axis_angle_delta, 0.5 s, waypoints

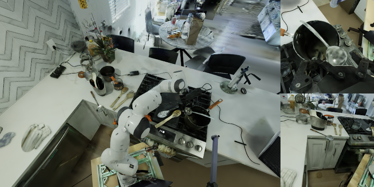R 175 -621 207, -62 -17 -76, -32 94 5, 85. Camera -124 -105 1097, 54 -18 -82, -31 -95 0

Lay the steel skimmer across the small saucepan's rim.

position: 5.7 7.6 2.0; rotation: 0.24 -0.97 -0.05 8.2; gripper: 7.9
